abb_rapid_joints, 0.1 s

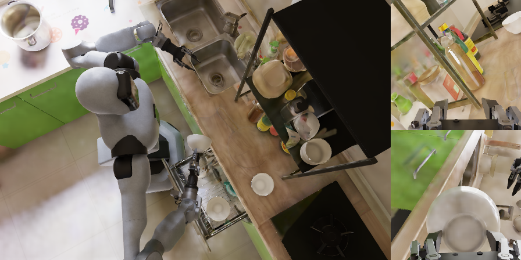R joints -52 -2 -34 117 -65 13 42, 262 -137 511, 29 94 -19, -13 24 96, 62. L joints 117 -61 -82 -129 -22 -14 51, 319 281 608, 75 -61 -27, -64 -55 -54, 47. Camera 222 -351 1873, 3 23 -97, 99 -14 0
T_ROB_R: MoveAbsJ [-51.8,-2.3,-34.4,117.3,-65.4,13.1,42.0], vmax, fine, tool0;
T_ROB_R: g_MoveTo 61.7;
T_ROB_L: MoveAbsJ [117.5,-61.1,-81.6,-129.4,-21.6,-14.2,50.7], vmax, fine, tool0;
T_ROB_L: g_MoveTo 47.2;

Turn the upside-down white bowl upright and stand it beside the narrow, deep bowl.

T_ROB_R: MoveAbsJ [-50.7,0.9,-33.5,115.2,-64.6,14.0,46.0], vmax, fine, tool0;
T_ROB_R: g_MoveTo 47.1;
T_ROB_L: MoveAbsJ [116.3,-62.1,-78.3,-130.7,-18.3,-16.5,49.0], vmax, fine, tool0;
T_ROB_L: g_MoveTo 46.5;
